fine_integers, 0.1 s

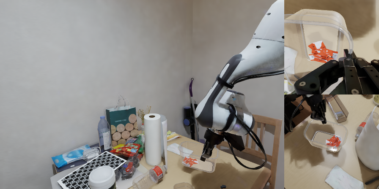R 515 -133 126, 33 4 -94, -43 89 -12, 3. Camera 167 464 543, 80 -59 -15, -60 -80 -5
51544,-13259,12571,-6532,27251,-606,334

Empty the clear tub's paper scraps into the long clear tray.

49822,-12574,14841,-6283,27447,-551,4
